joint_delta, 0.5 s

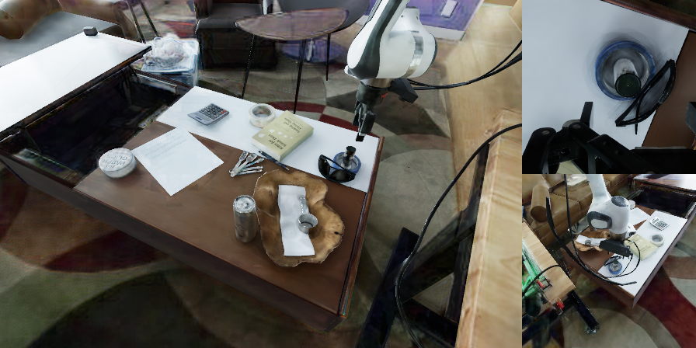R joints -19 55 -2 -118 29 167 -77, 449 -200 142, -5 10 -99, -45 88 11, 88. Camera 329 501 674, 37 -54 -76, -81 -59 2

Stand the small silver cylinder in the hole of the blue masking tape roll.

R498505501504503502498501
